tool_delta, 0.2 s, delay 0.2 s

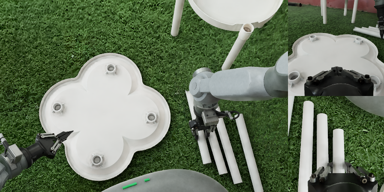R 206 1233 242, 7 94 -33, -98 1 -20, 28. L -248 1159 250, 65 52 55, 67 -5 -74, 0. Camera 1248, 0 95 31, 100 0 0

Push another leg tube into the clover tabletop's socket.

R501500500500500500472 L503501507498498508500
